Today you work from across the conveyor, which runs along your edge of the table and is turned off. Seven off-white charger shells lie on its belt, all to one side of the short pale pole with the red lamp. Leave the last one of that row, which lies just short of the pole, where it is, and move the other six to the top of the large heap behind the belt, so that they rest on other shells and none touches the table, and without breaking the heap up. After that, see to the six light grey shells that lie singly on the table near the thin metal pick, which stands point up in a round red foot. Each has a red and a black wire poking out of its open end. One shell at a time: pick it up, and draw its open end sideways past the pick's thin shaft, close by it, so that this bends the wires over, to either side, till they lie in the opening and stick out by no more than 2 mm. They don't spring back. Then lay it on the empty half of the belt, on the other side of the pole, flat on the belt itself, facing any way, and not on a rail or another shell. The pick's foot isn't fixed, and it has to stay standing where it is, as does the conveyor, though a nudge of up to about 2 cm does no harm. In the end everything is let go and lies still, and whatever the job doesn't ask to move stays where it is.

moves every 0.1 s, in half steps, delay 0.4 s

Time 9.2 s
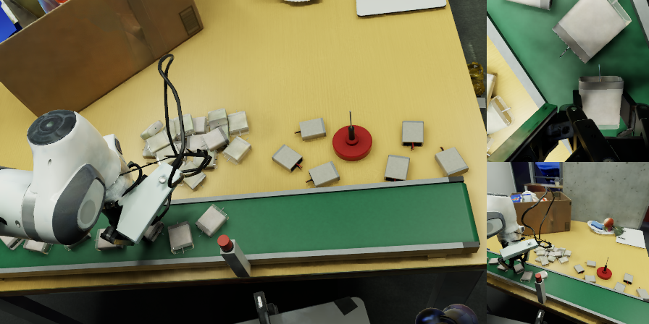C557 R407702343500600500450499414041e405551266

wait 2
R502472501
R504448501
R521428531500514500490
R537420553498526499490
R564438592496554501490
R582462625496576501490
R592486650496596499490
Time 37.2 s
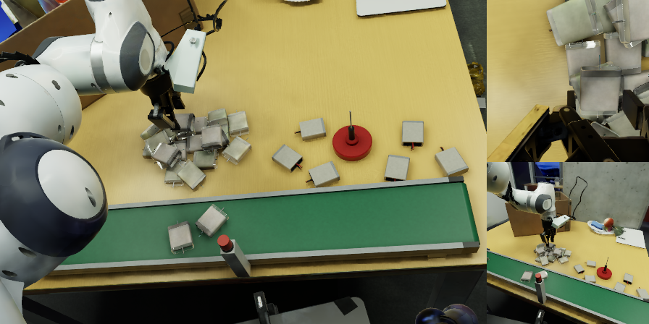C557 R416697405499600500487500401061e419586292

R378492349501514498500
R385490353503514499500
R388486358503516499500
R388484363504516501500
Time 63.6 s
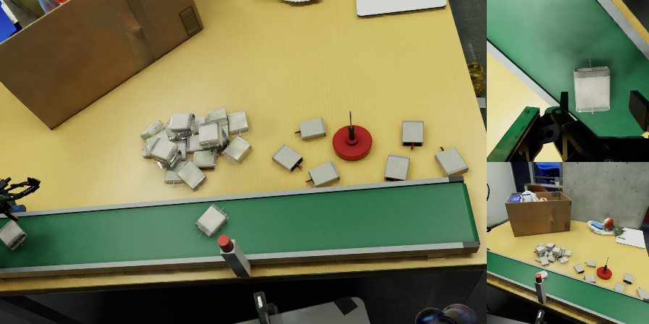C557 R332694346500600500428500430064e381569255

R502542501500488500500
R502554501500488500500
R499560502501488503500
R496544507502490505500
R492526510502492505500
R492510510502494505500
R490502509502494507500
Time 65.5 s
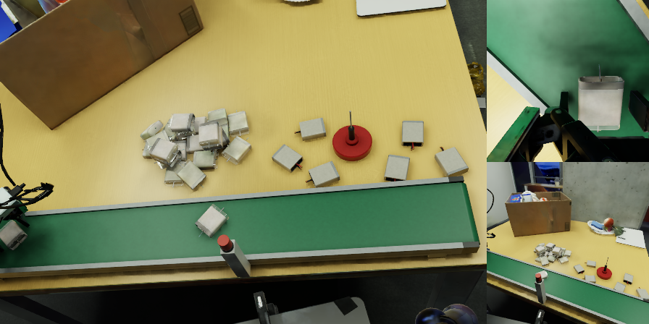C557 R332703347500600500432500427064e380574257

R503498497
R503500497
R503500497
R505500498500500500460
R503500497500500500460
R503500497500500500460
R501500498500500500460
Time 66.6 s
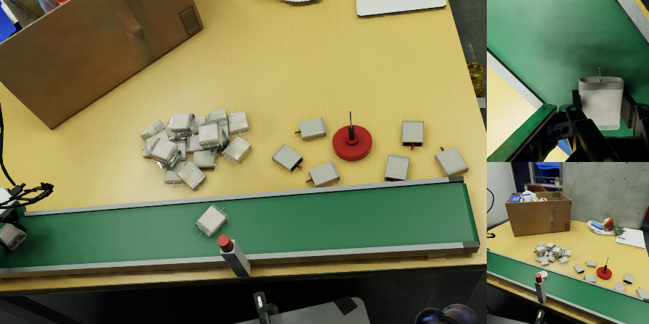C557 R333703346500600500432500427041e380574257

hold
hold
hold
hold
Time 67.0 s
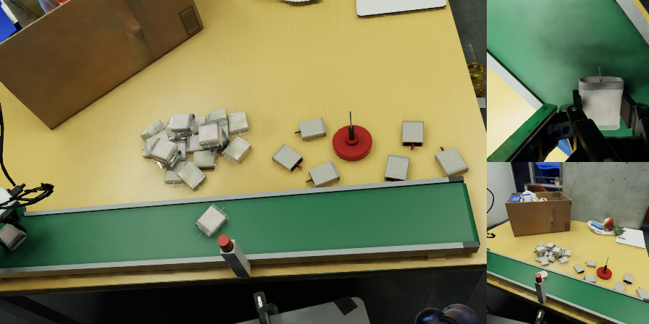C557 R332702346500600500432500427041e381573257

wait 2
R500476500
R502450501
R523422514500496500490
R546404526501492498490
R591418550499484496490
R625440568498480495490
R647470582495474496490
R659488592495472496490
R657498596495468496490
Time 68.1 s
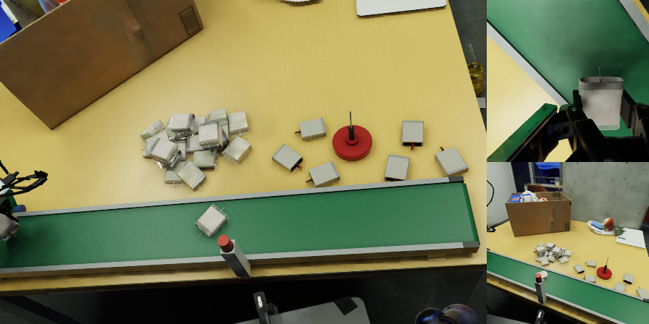C557 R335691350498600502434500425041e384568258

R649500595497464497490
R641498595496462499490
R632498596496460499490
R630498602496462499490
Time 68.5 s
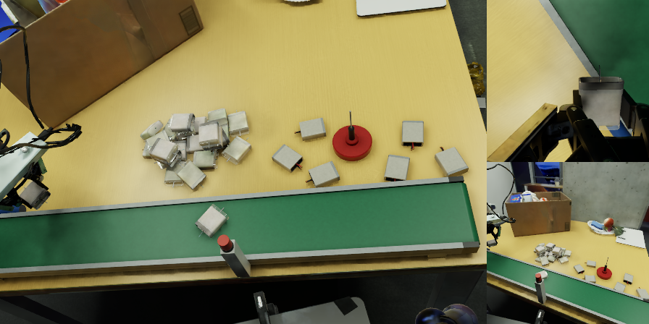C557 R358688364499600501445501417041e391564264

R630500608498462499490
R633504613498464499490
R634512614498464499490
R634518614497468497490
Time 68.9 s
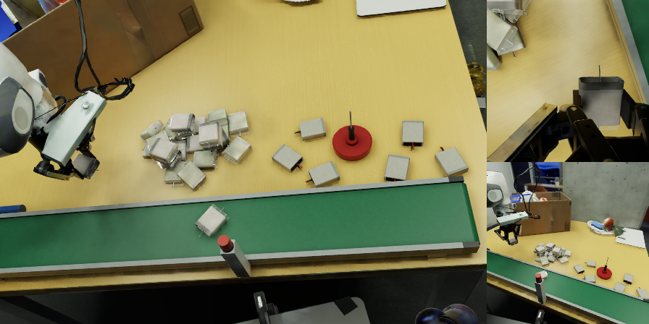C557 R381687377500600501461500408041e400565273

R632524615497472497490
R607542600497478497490
R581558585499484497490
R544570557499490496490
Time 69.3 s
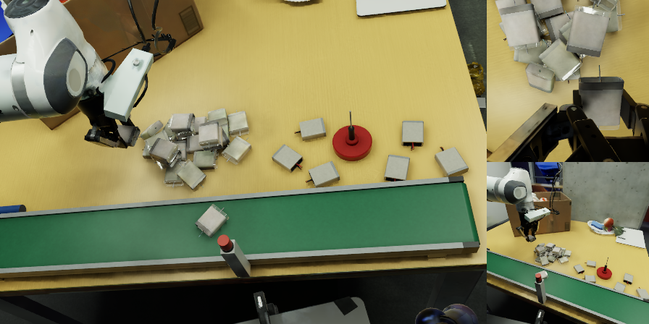C557 R403685391498600501477500403041e410569282

R515572537498494495490
R497556522498496495490
R492536518
R495520515
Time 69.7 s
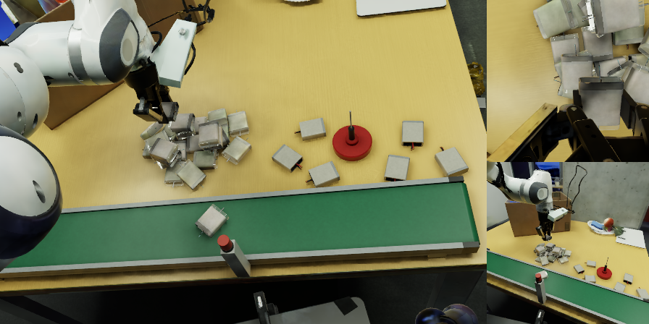C557 R419689402498600501485500401041e419577290

R499512515
R502510511
R503512510
R503512510
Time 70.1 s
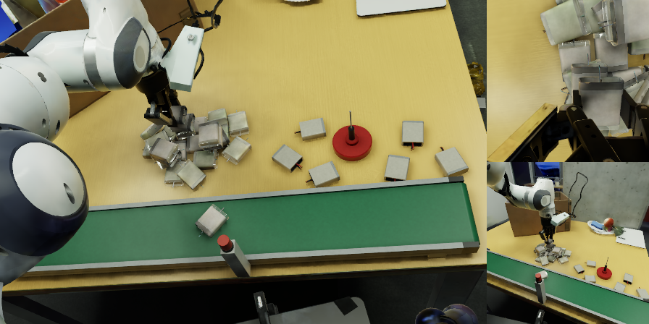C557 R418695403499600501487500401041e420583292

R501508511
R499500510
R496496507
R496492505
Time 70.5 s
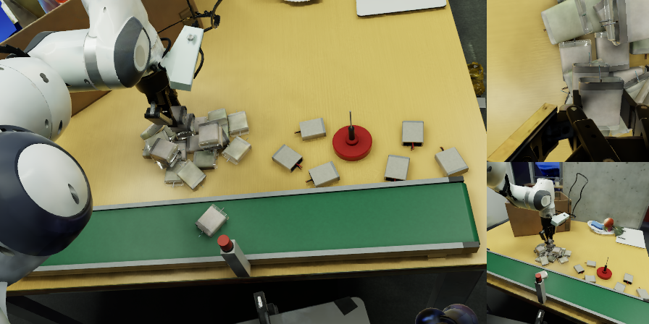C557 R419696403499600499487499401041e420585293

R497494501
hold
R501500496
R503500497
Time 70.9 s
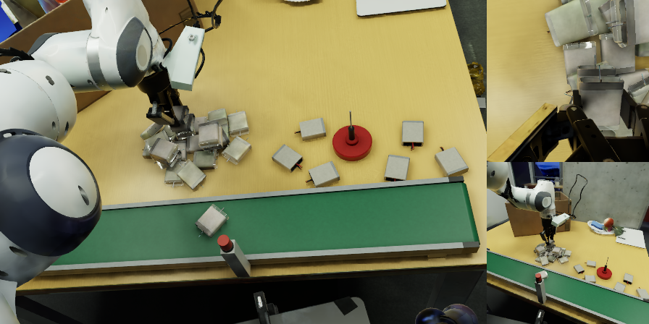C557 R418697405500600500487500401041e421587293

R501500496
R501500496
R501500496
R501500496
R501500496
R501500496
R501500496
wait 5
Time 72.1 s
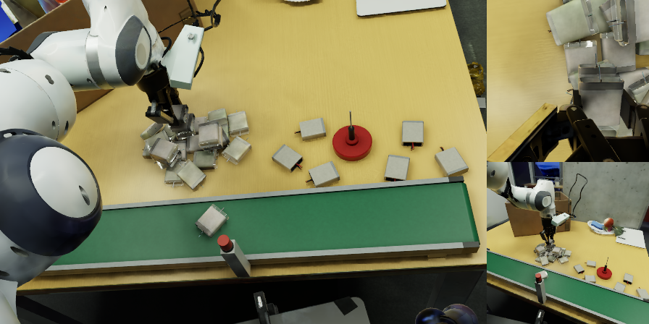C557 R419697405500600499486499401041e421587293

R498508499
R498518499
R498518499500498500514
R497514501502498501508
R494512504502498501508
R494510504
R494510506
R494510506
R496508507
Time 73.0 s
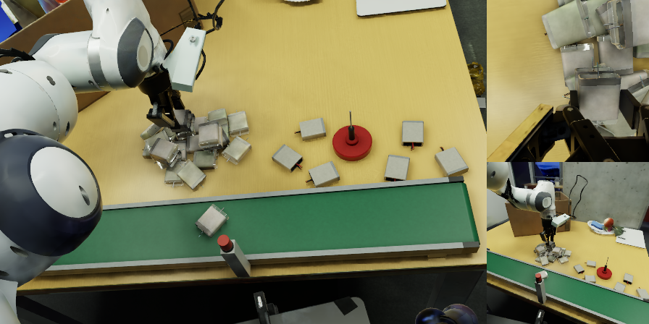C557 R419698404500600499486499401048e421587293

R498508506
R500504506
R501502504
R499500504
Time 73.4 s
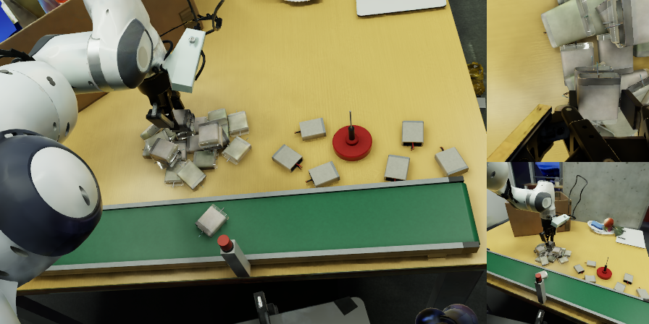C557 R419698404500600499486499401048e421587293

R499498504
hold
R499472504
R501446503
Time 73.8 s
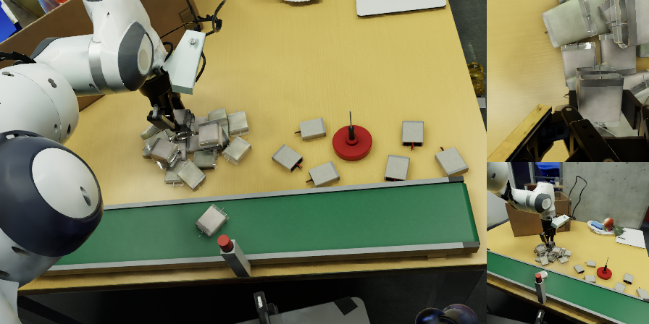C557 R419699404500600499487500401048e421588293

R526410498499526502520
R552380490497554501520
R597392476496594501516
R629416464494624504507
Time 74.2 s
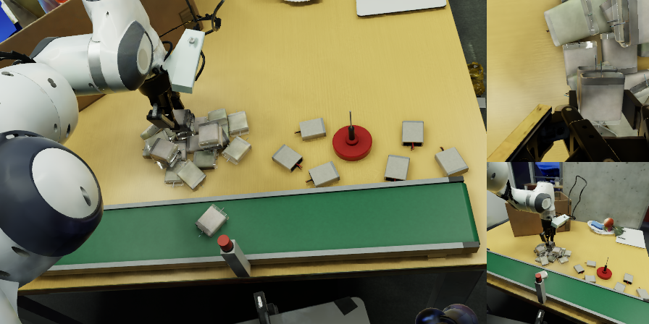C557 R418698405500600500487500401048e421587293

R643454454494644504500
R644482450494654504500
R635494451494658504500
R627496457496660505500
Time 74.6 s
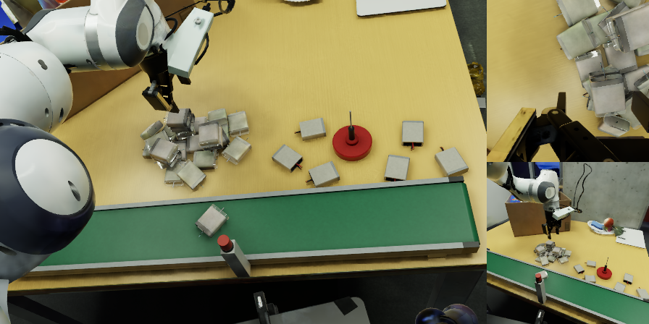C557 R430683408501600503455503411068e423581293

R621494461496660505500
R621494467496660505500
R624496471496660505500
R628500472497662503500
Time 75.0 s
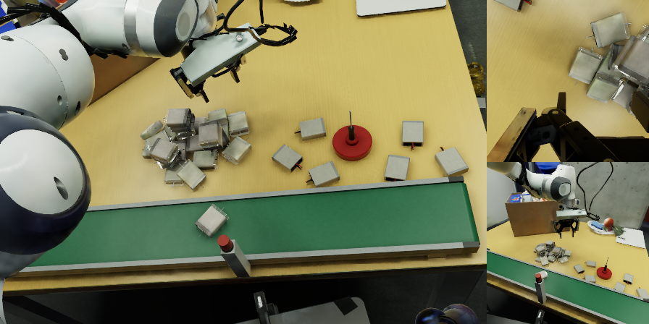C557 R452682404502600502406502467068e426577292

R625526473497660503500
R620552476497658503500
R591594482497644503500
R563624490497630503500
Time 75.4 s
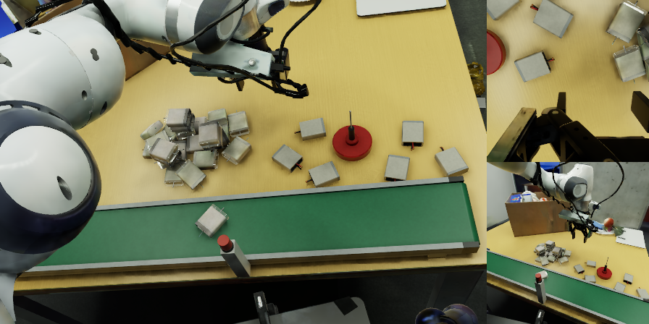C557 R472681401501600502410500544068e430578294

R532622500497594501500
R512606508498564499500
R500566513499538497500
R495530515500522500500
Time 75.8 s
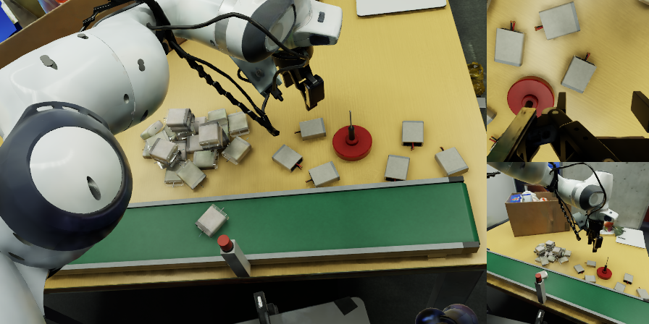C557 R489691397499600501463499593068e436585296

R495504515501514503500
R498492512501510503500
R501490509501510503500
R501494504501508503500
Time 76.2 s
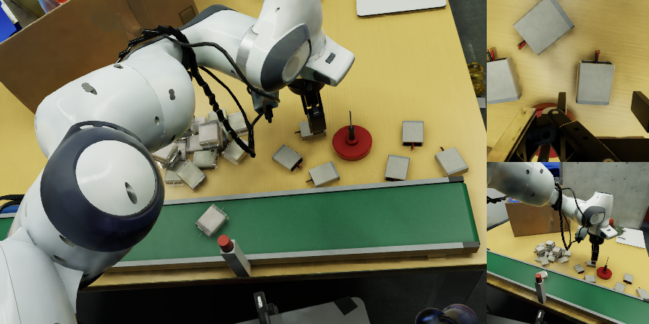C557 R491705396501600499486501599068e438594298

R499496502499506504500
hold
R497498497
R497500497
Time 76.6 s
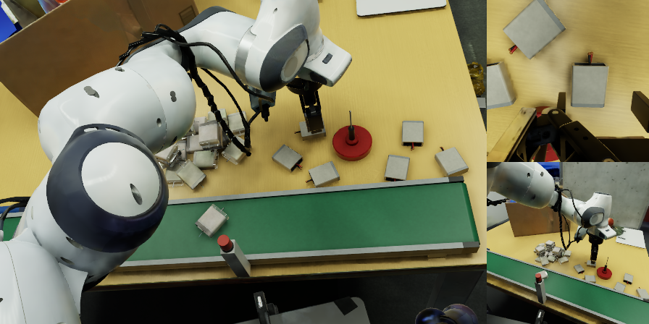C557 R491704398501600500489500599068e438595298

R497502497
R496502499
hold
hold
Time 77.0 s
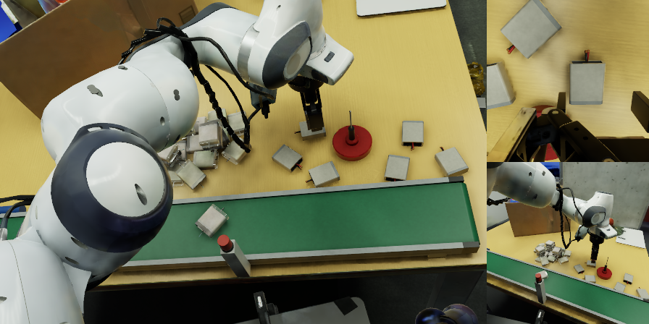C557 R491704398500600500490500600068e439595298

hold
hold
hold
hold
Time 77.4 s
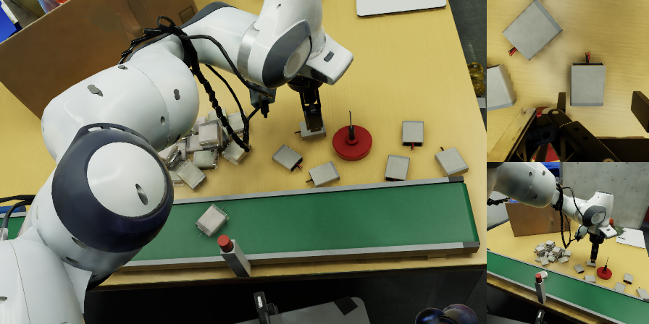C557 R490704398500600499490501600068e439596298

hold
R502520494501502498500
R501542490
R500554487
R502558488
R504540495
R504522499
R504506506
R504498508
R504496508
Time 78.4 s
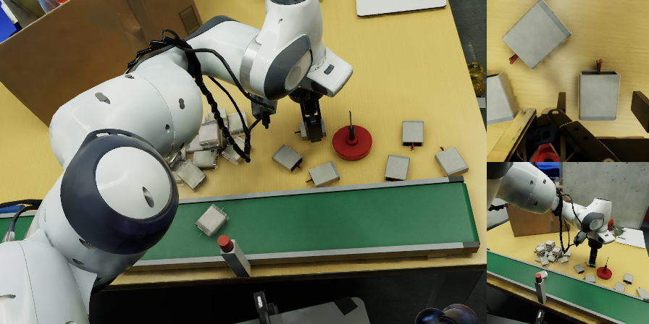C557 R490712395500600498491502600068e439599298

R504496508
R502498505
hold
hold
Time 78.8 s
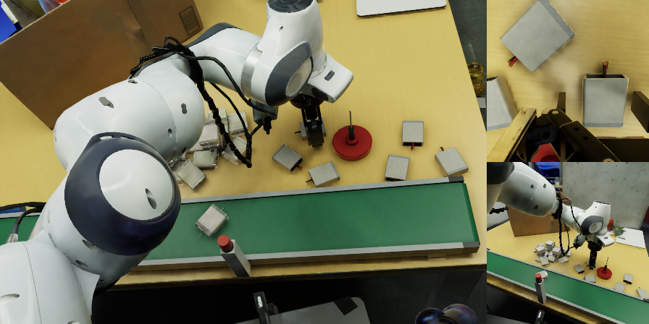C557 R490713395500600498491502600068e439600298

hold
hold
R499500496
R499500496
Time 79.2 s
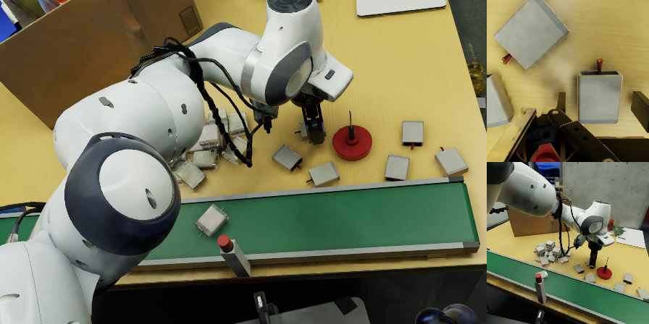C557 R491713396501600500491501600068e439600298

R499498496
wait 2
R498496499
R498496499
R498496499501500503460
R498498499501500503460
R498498499499500502460
R498500499500500500460
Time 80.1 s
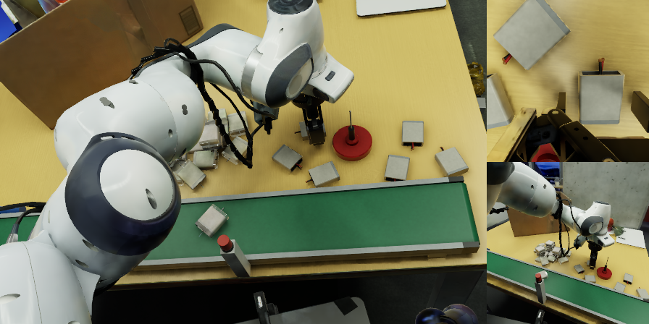C557 R491713396501600500492501600068e439600298

R498500499500500500460
R499500497500500500460
R501500498500500500460
R501500498500500500460
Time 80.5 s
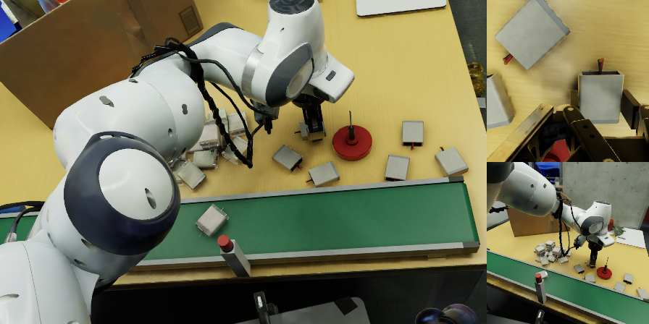C557 R491713396500600500492500600041e439599298

hold
hold
hold
hold
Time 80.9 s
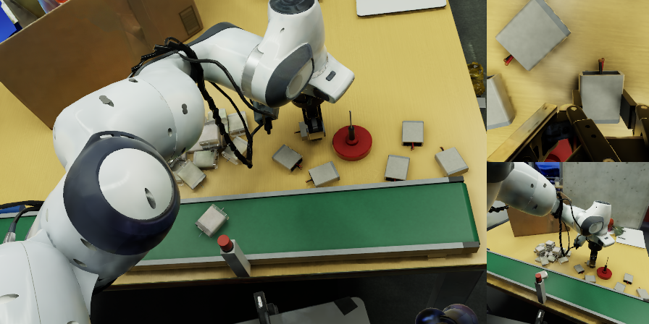C557 R490713396500600500492500600041e439599298

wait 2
R500478500
R500454500
R512412502500470500490
R525378502499440497490
R556380498497406497490
R580396496494384498490
R601436496494374500490
R616470500494372500490
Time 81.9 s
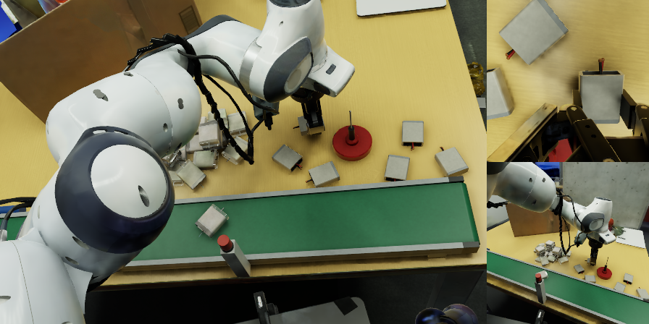C557 R491705398500600502480498598041e440594298

R591494506494396500490
R560504510496420501490
R521518512494440498490
R492532510495452496490
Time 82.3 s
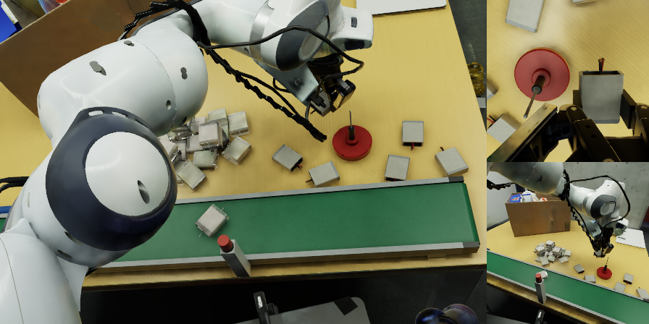C557 R503691398500600502427499569041e445588297

R489534507494468494490
R496528505496482494490
R511518506496490492490
R519510506496494492490
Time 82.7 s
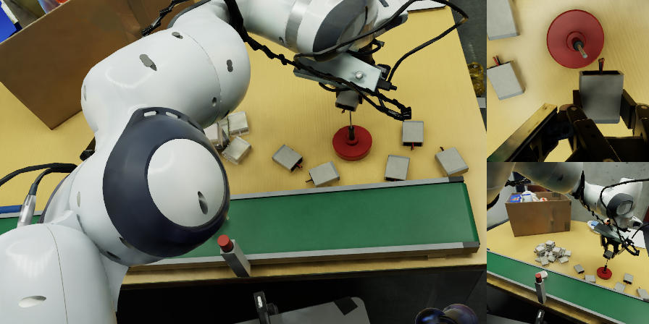C557 R509691398497600502408497539041e453588297

R521508507498496493490
R521508507498498493490
R519508506498498493490
R514504507
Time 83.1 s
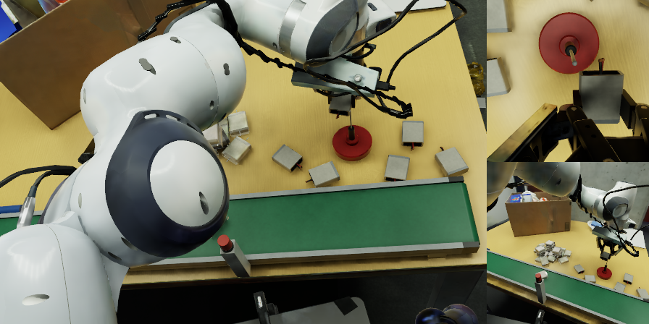C557 R506694398496600501405496532041e452590297

R508500507
R504498506
R499496502
hold
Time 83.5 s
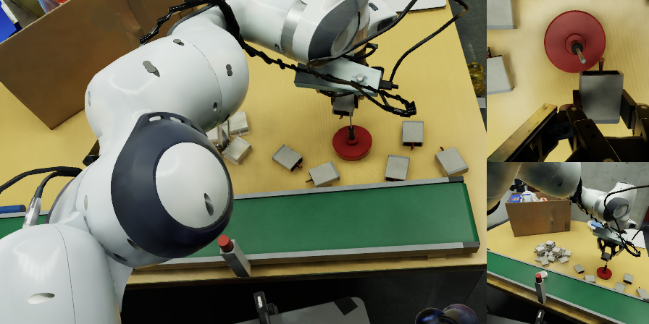C557 R508695398499600500405499530041e453591298

R497498497
R498498495
R498498495
R498498495
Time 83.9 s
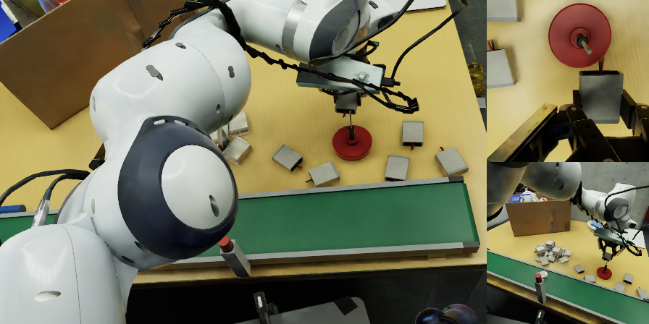C557 R509695399500600501404500530041e454593298

R498498495
R497498497
R497498497
hold
